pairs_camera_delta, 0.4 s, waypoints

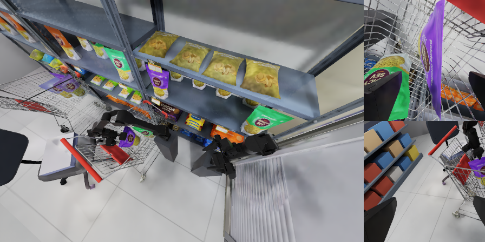R 113 167 485, -93 31 19, -6 -64 76, 85. L -519 134 914, 6 33 94, -99 -9 10, 74. Camera 815, 3 -46 -89

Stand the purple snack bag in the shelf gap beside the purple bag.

R: position x=+0 y=+0 z=+0 | L: position x=-2 y=-5 z=+23 rotation rx=-0.3 ry=+0.0 rz=+0.3 grip=-12
